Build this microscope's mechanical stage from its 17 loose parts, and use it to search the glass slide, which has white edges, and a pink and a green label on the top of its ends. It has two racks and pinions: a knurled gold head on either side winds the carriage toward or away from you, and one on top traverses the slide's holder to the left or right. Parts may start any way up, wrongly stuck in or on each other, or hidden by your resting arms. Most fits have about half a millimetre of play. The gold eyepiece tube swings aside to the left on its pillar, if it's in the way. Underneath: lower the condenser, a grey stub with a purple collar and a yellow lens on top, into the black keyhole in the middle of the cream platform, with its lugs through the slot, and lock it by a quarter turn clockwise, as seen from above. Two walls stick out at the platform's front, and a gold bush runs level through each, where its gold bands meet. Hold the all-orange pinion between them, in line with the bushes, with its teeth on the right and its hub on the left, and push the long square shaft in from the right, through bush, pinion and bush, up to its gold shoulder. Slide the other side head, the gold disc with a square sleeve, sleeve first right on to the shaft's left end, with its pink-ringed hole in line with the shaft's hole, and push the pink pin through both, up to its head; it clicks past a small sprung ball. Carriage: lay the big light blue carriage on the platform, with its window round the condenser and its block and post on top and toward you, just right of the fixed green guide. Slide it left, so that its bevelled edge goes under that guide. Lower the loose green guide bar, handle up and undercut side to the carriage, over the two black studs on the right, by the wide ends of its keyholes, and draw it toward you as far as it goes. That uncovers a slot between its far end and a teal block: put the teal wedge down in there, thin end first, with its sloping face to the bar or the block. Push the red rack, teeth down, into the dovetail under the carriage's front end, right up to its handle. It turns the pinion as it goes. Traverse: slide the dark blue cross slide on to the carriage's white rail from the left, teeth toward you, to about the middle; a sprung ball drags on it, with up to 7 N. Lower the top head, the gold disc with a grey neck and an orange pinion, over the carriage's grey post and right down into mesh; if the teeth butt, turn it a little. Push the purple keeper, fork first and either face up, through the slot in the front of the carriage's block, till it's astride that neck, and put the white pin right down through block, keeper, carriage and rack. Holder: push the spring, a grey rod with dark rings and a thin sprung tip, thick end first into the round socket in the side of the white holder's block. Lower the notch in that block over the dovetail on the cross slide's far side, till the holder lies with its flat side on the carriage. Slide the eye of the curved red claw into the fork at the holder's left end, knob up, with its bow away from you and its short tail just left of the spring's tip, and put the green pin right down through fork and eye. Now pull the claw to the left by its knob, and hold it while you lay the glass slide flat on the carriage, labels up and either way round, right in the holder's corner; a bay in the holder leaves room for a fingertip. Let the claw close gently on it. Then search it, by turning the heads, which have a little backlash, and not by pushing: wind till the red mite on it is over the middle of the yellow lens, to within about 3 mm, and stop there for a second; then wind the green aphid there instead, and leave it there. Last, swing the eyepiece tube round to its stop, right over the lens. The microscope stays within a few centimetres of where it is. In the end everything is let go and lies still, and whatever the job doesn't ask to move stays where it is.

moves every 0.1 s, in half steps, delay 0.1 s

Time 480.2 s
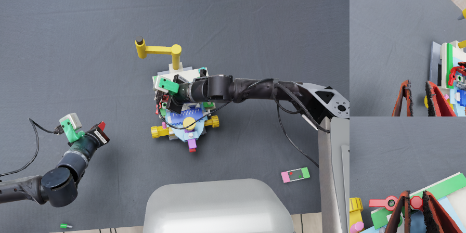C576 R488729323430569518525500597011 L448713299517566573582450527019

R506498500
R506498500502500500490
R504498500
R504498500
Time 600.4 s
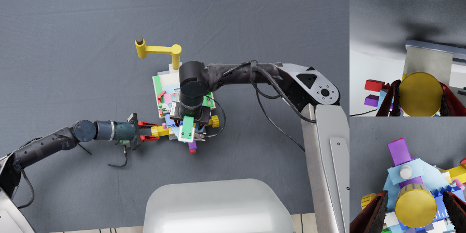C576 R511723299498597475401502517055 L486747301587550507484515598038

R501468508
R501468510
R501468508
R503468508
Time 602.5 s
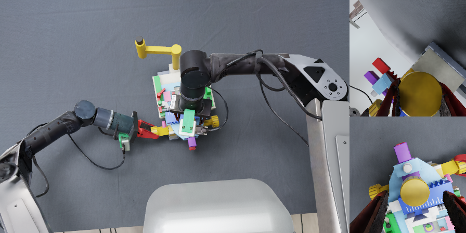C576 R511714301498597475401502516055 L486747299591536480489569572038

L504500496465500492500
L506500496465500492500
L506498496465502492500
L506498496465502492500
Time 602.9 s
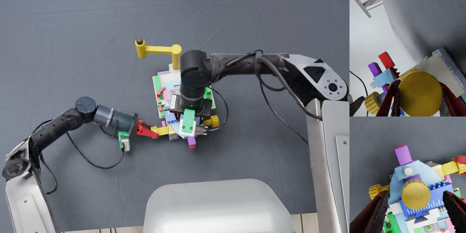C576 R511714301498597475401502516055 L486747299593525472493586551038

L506500496465500492500
L506500496465500492500
L506498496465502492500
L506498496465502492500
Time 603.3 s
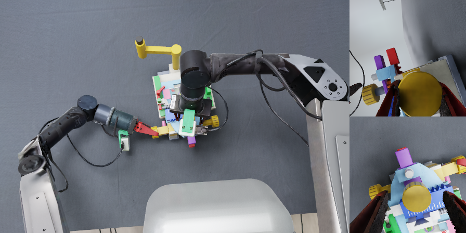C576 R511714301498597475401502516055 L486747298594514468496595531038

L506500496478500494500
L506500496492500497500
L504500496
hold
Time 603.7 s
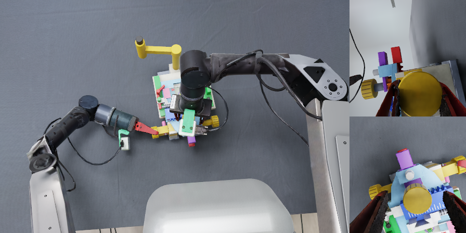C576 R511714301498597475401502516055 L486747298594508466498598520038

L500500498510500503500
L500500500524500504500
L498500502532500506500
L496500500530502506500
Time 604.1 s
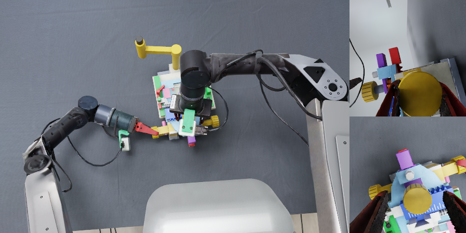C576 R511714301498597475401502516055 L487747298594513468497596529038

L496498500530500506500
L498498500530500506500
L496500502530500506500
L496500502530500506500
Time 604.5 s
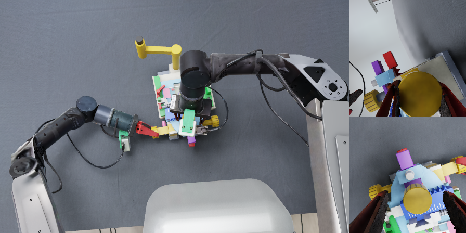C576 R511714301498597475401502516055 L487747299593523472493588547038

L496498500518500503500
L496498500506500500500
hold
hold
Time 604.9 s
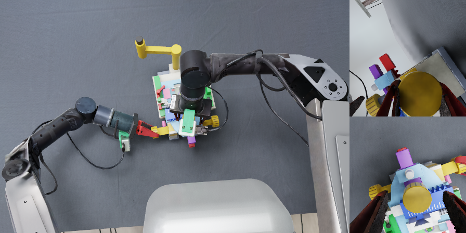C576 R511714301498597475401502516055 L486747299593527474491583556038

L500498500502502500519
L500498500502502500519
L500500500502500500512
hold
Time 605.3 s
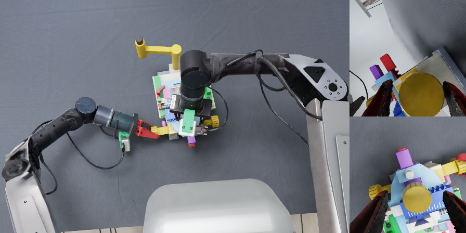C576 R511714301498597475401502516055 L486747299593527474492582556055

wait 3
L490496503
L477494506
L469490510498500500500
L469490512
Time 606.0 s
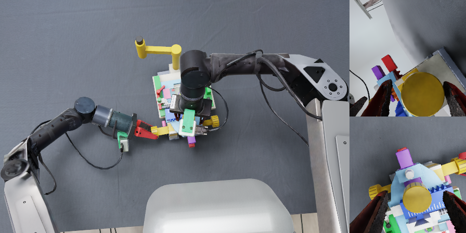C576 R511714301498597475401502516055 L485747299592527473492582557055

L473490512
L477492510
L479484511
L481476509
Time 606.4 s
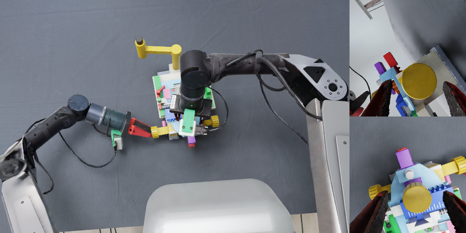C576 R511714301498597475401502516055 L480745300592528473492582556055

L479470509498498500500
L488466505
L494464504
L498462504
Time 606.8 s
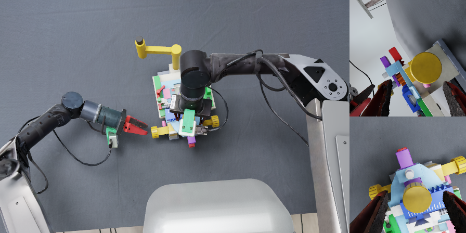C576 R511714301498597475401502516055 L478741301592528473492582556055

L498472506
L496484504
L498492502
L500496502
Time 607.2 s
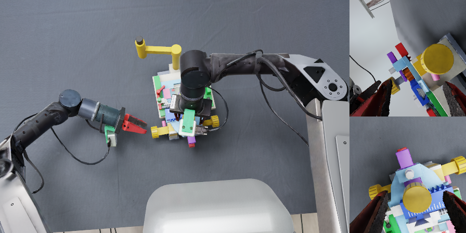C576 R511714301498597475401502516055 L477737301592528473492582557055

L500496504
L500496504
L500496504
hold
hold
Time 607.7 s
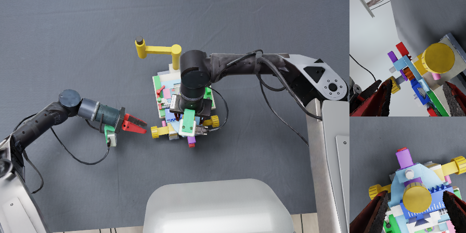C576 R511714301498597475401502516055 L477737301592527473492582556055

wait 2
R496500502500502502500
R489502507502510504500
R479504517501524508500
R470504528503536512500
R463504538503546514500
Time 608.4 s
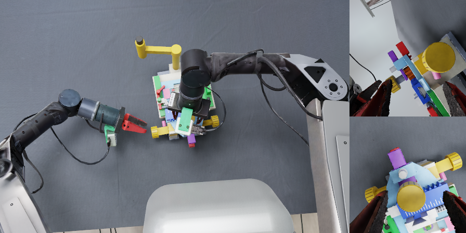C576 R508714303492597476404499527055 L477737301592527473492582556055

R457504543501552518500
R452502553500558522500
R452498561498564524500
R451494567494568526500
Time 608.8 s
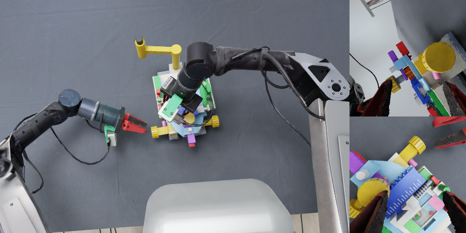C576 R499713312471594484422487561055 L477737301592527473492582556055

R453490573492568528500
R457486577490566531500
R462480580490564533500
R470476582488562533500
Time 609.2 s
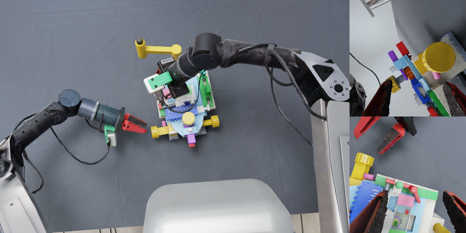C576 R487709328445583500470480593055 L477737301592527473492582556055

R475472578486558533500
R481472575486554535500
R485472569486546533500
R494474564486540529500
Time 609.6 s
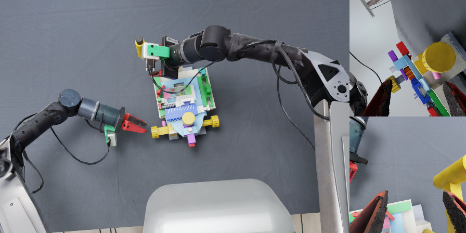C576 R483703340430570514507487599055 L477737301592527473492582556055

R496474556488534527500
R497478544492526524500
R500486534493518518500
R501494520495512510500
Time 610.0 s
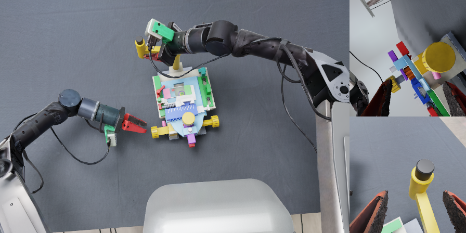C576 R481698350423559525529498596055 L477737301592527473492582556055

R501498510498506504500
hold
hold
hold
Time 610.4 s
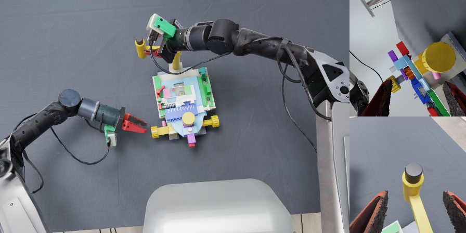C576 R481697352423557527533500594055 L477737301592527473492582556055

hold
R490506503500500502495
R482510505500500502495
R476512502
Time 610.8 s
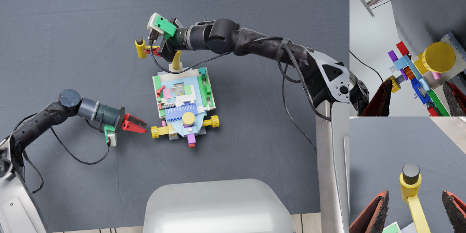C576 R481697353422557528534500594052 L477737301592527473492582556055

R472508498
R476506500
R480506501500498500500
R482506501
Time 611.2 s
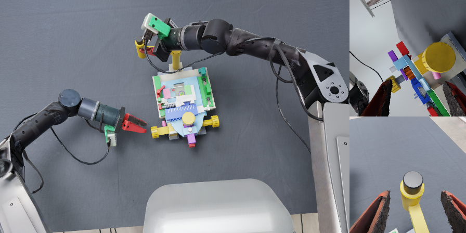C576 R477699354422557527533500594051 L477737301593527473492582556055

R484506499
R486508499
R490508499
R490510499
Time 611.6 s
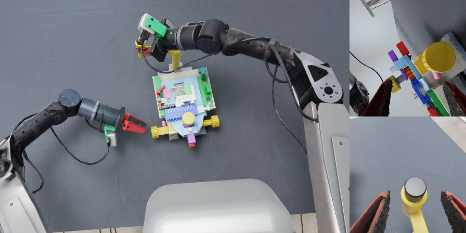C576 R475700354422557527533500594051 L477737301593527473492582556055

R490508501
R490508499
R492506499
R492506499
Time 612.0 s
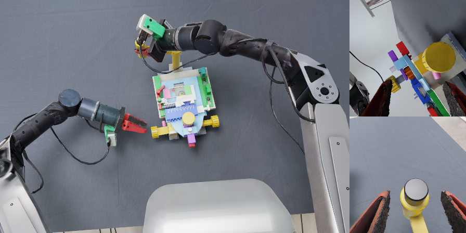C576 R474701355422557527533500594051 L477737301593527473492582556055

R494506502
R492506499
R492506499
R492506499
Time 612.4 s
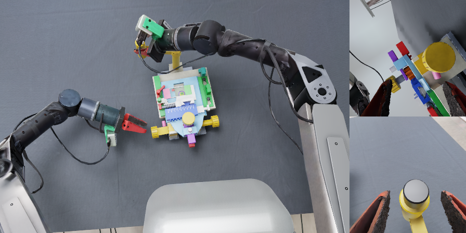C576 R474702355422557527533500594051 L477737301593527473492582556055

R494506500
R494506500
R494506500
R494504500
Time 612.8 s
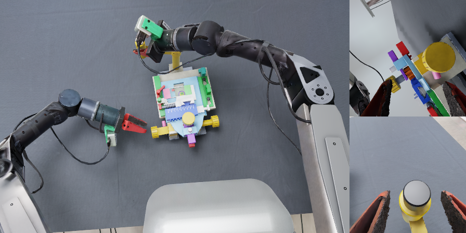C576 R473703355422557527533500594051 L477737301593527473492582556055

R492504499
R492504499
R494504498
R496502498
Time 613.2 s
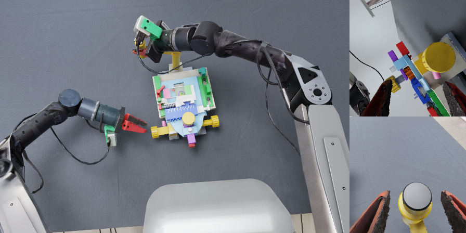C576 R472704355422557527533500594051 L477737301593527473492582556055

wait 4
R498502498500498500494
R498502500500498500494
R500500500500500500488
R500500500500500500488
